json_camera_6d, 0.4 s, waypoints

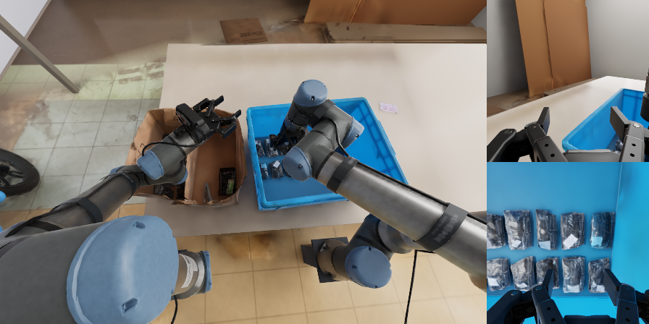R 163 -60 731, -4 39 92, -99 12 -9, 63. L -40 -185 571, 69 -65 31, 72 65 -25, 75. Camera 831, 4 -39 -92
{"right": {"position": [0.163, -0.060, 0.731], "rotation": [0.141, 0.915, -0.379, -0.989, 0.116, -0.087], "gripper": 0.063}, "left": {"position": [-0.040, -0.185, 0.571], "rotation": [0.039, -0.395, -0.918, 0.719, 0.649, -0.249], "gripper": 0.075}}

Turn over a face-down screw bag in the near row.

{"right": {"position": [0.162, -0.136, 0.661], "rotation": [0.139, 0.916, -0.377, -0.990, 0.115, -0.086], "gripper": 0.062}, "left": {"position": [-0.040, -0.185, 0.571], "rotation": [0.039, -0.395, -0.918, 0.718, 0.650, -0.249], "gripper": 0.074}}
